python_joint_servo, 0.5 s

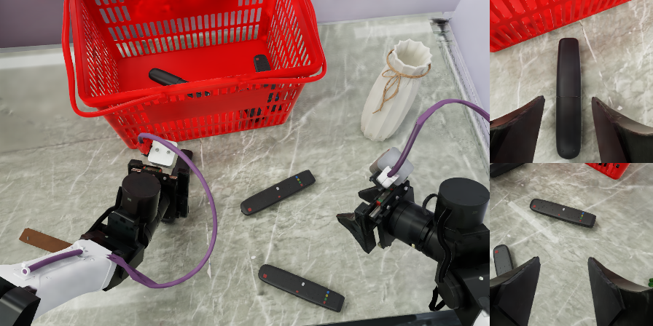R joints 9 55 34 -9 -32 -17, 279 -178 172, 64 64 -42, 71 -71 0, 54. L joints -28 95 35 30 -13 -8, 374 143 59, 86 -19 -48, -22 -98 0, 56. Camera 14 0 870, 44 0 -90, -1 -100 0
right.servo_j([0.165, 0.968, 0.592, -0.149, -0.554, -0.289])
right.gripper.move(0.054)
left.servo_j([-0.487, 1.657, 0.606, 0.524, -0.233, -0.135])
left.gripper.move(0.056)

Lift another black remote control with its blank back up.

right.servo_j([0.163, 0.969, 0.594, -0.156, -0.551, -0.286])
left.servo_j([-0.488, 1.698, 0.590, 0.574, -0.233, -0.139])
